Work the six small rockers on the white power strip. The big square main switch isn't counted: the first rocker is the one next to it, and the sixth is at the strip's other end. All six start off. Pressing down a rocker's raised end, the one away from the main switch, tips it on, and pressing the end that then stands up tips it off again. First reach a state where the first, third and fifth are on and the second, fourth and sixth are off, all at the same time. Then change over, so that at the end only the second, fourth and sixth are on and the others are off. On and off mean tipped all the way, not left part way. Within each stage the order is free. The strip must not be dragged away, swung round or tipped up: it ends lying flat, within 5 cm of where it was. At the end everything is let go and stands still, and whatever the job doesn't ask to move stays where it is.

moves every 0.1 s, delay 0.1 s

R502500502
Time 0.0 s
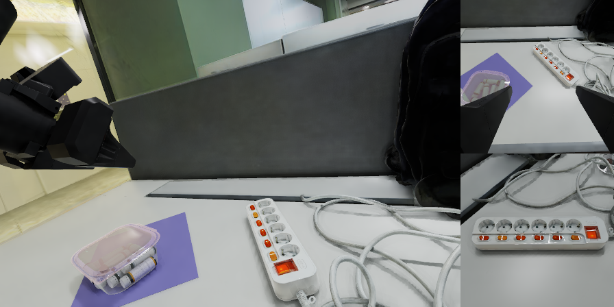C514 R457516334537568564586501449086

R506502509
R512503519500499500500
R518505528
R524508536499498500500
R530512542499497500500
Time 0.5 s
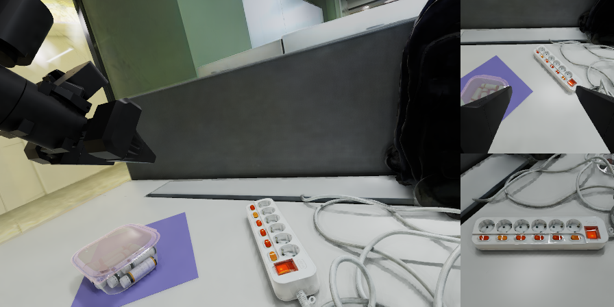C514 R463518345536568564586501450086

R534519547499497500500
R537525549500497500500
R538532550500497500500
R539537549500497500500
R538544546499497500500
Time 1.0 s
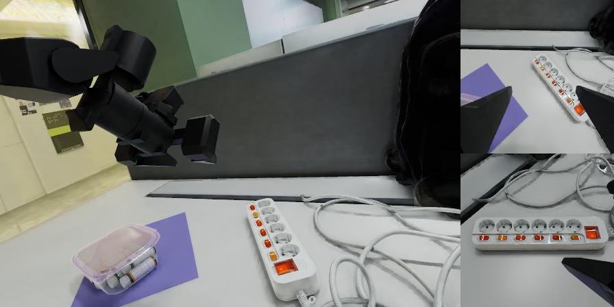C514 R482533369532569565589501454086

R537548540500497500500
R534550535500497500500
R530549529
R524545524500498500500
R519538518
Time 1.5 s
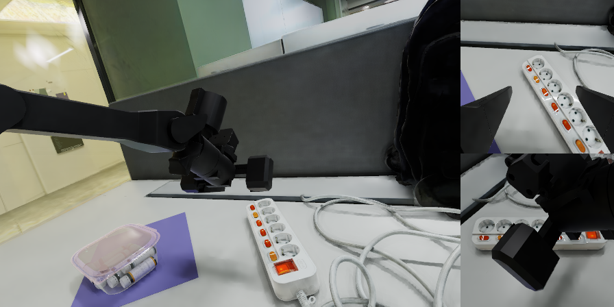C514 R497558386529569566591501458086

R513530513500498500500
R508518507
R503506503
R500502500
hold
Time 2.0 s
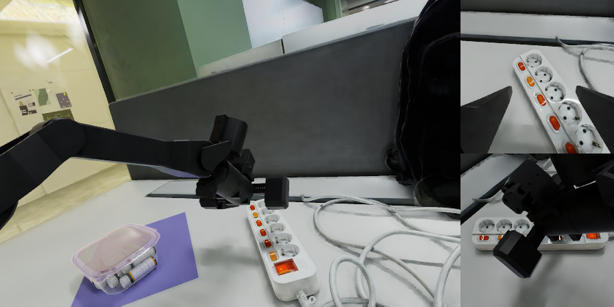C514 R501566389528569567592502460086

hold
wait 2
R500503505499500500460
R499504510500500500460
R499505513500500500460
R498506513500500500460
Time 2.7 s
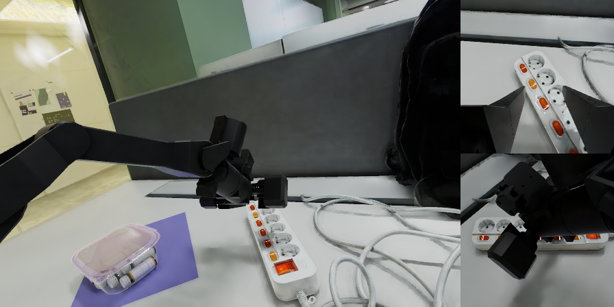C514 R500568392528569567592501460028

R498507512500500500473
R498506513500500500487
R498507513
R499507512
R499509512
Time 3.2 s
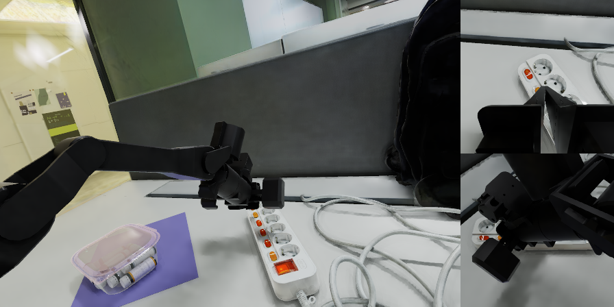C514 R500571398528569567592501460000

R498510512
R499505508
R500506503
R500509500
R499511499
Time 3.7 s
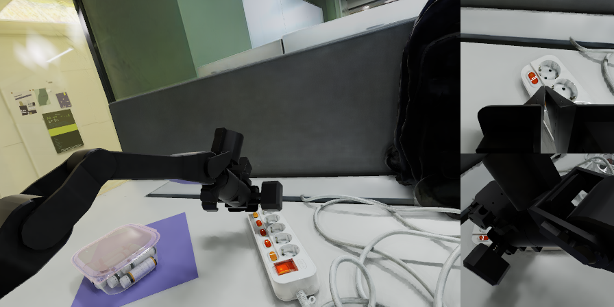C514 R499575401528569566592501460000

R498512498
R499500499
R501489501
R503481483496500502500
R504474465494500503500
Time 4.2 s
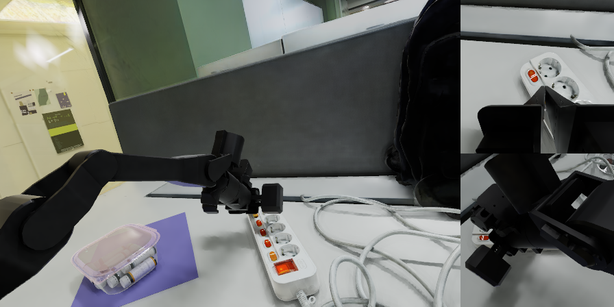C514 R499573399527571565592502460000

R505486467495500502500
R502498481497500501500
R499508488497500501500
R500507486497500502500
R502503490
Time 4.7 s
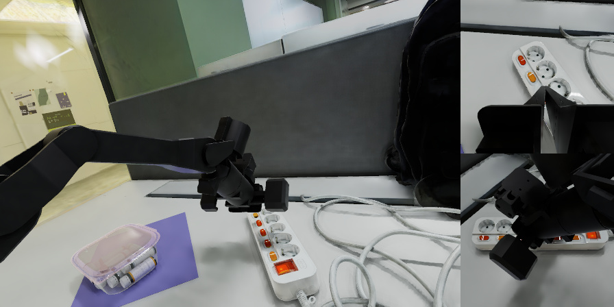C514 R501571388525576560592502460000

R501505490498500501500
R501507489
R501508487498500501500
R502507487498500501500
R501507489
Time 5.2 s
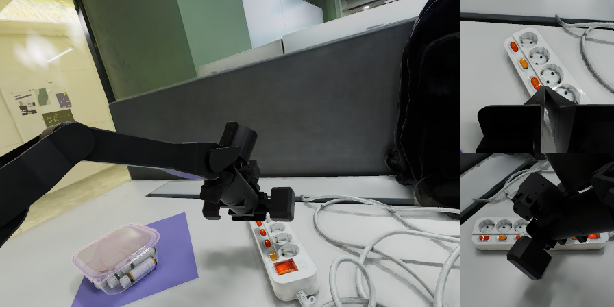C514 R502573382524578558591502459000

R500508494
R501509498
R499510499
R497511499
R499501499
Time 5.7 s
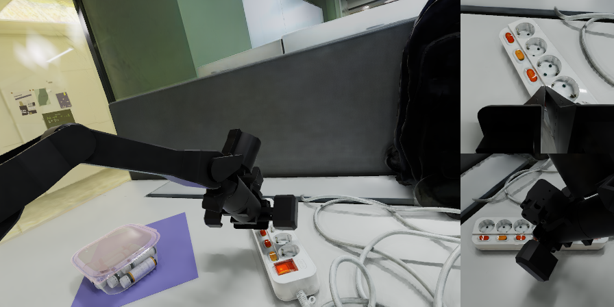C514 R501577380524577558592502460000

R501489500
R503480482
R504474465
R505485467
R502500480
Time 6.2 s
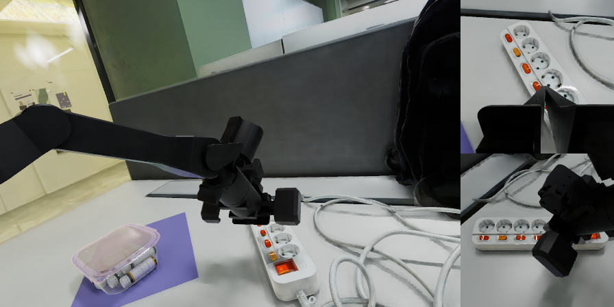C514 R503568370524578558591502459000

R499507487
R501506486
R501503490
R501505491
R501506489
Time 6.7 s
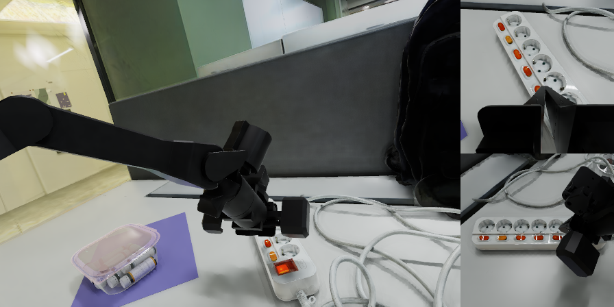C514 R503571365524578558592502460000

R501507487
R501508487
R501507489
R500508494
R500509498
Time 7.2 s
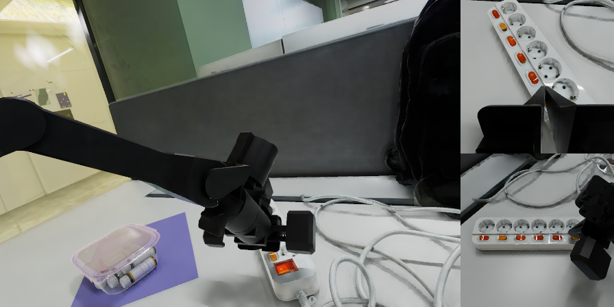C514 R504575359524578558591502460000

R499510499
R498510499
R498507499
R500497500
R501490499
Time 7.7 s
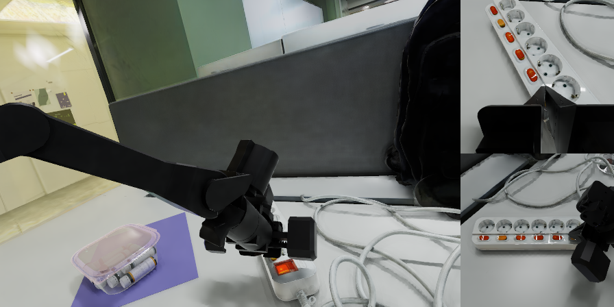C514 R504577359524577559592502460000

R501486492
R502485484
R501491488
R501497496
hold
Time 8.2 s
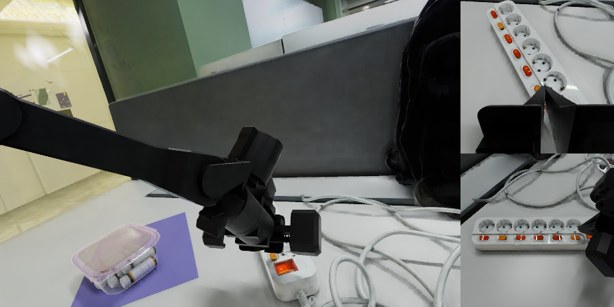C514 R504572355524578558592502460000

hold
hold
hold
R500506501
R500510502
R500512501
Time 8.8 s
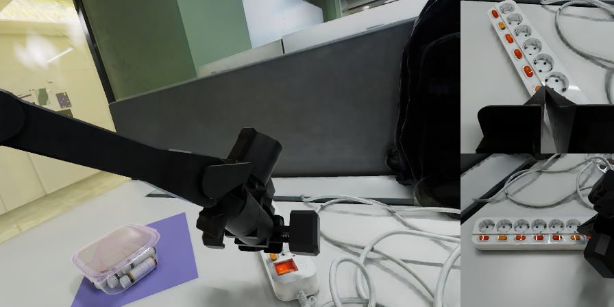C514 R504574356524578558592502460000

R499511500
R499510498
R498510496
R499500499
R500489502
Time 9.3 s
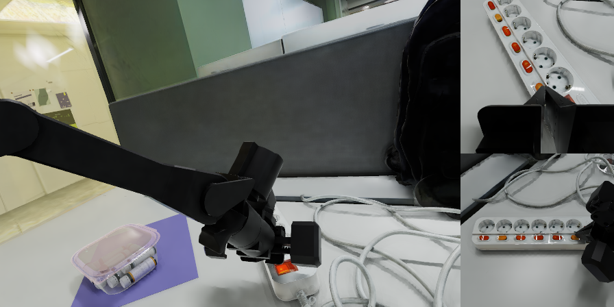C514 R504577356524577559592502460000

R500483514
R499480525
R497490524
R498501516
R499507513
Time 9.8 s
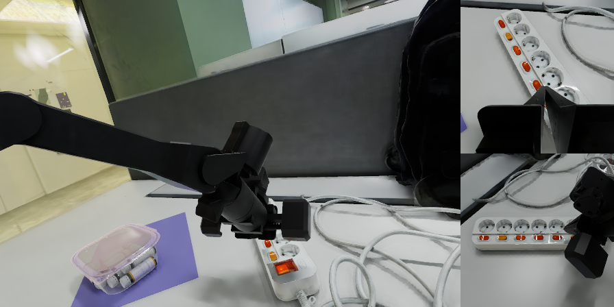C514 R503572364523578558592502460000

R499506513
R499505514
R499504513
R500507507
R501509502
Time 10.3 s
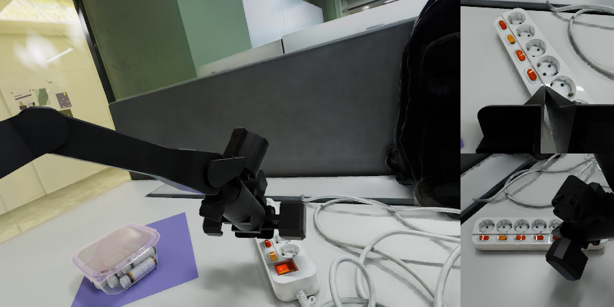C514 R502575370523578558592502460000

R499510499
R497510499
R499500500
R502489500
R500488506
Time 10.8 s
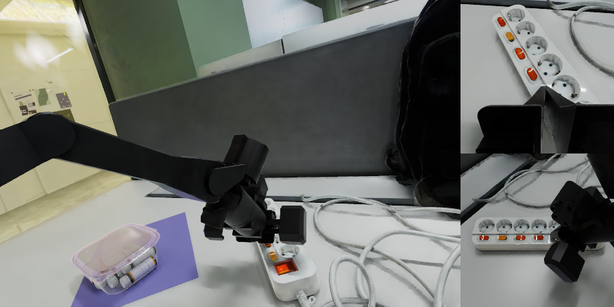C514 R502576370523578558592502460000

R500487512
R498495515
R498502515
R499504514
R499507508
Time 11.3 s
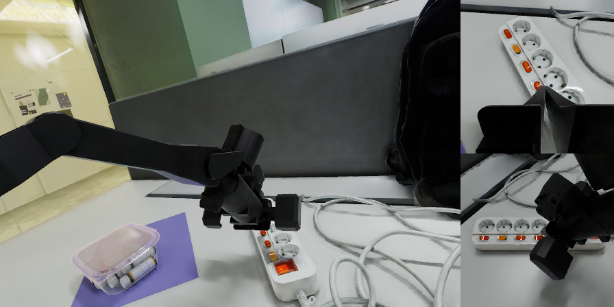C514 R502574376523578558592502460000

R500509502
R499510498
R498510496
R500499499
R500489503
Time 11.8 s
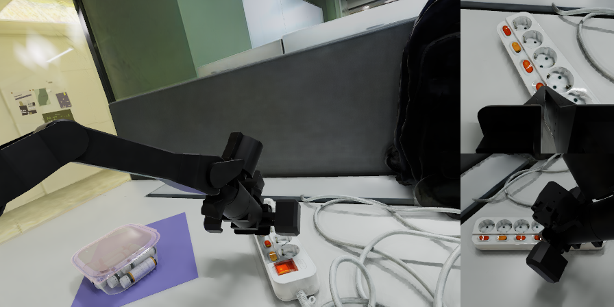C514 R502577376524578558592502460000

R500483514
R499480524
R497491523
R499501516
R500507514
